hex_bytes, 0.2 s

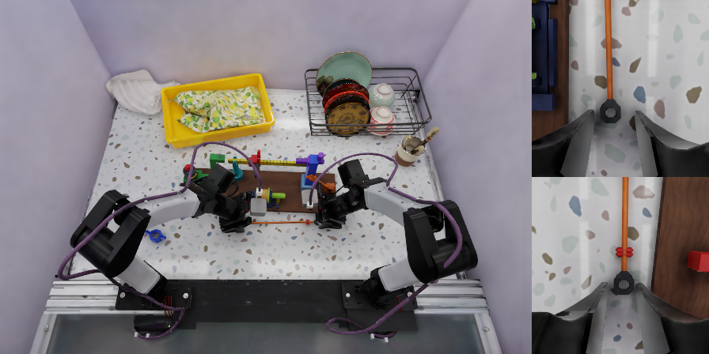R 167 948 376, -64 77 -1, -3 0 100, 28. L -64 946 370, 64 77 0, 2 -1 -100, 42. Camera 966, 0 87 49, 100 -1 0

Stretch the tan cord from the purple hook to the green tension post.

800800800800800800A948027FD8057FB7F87FF827
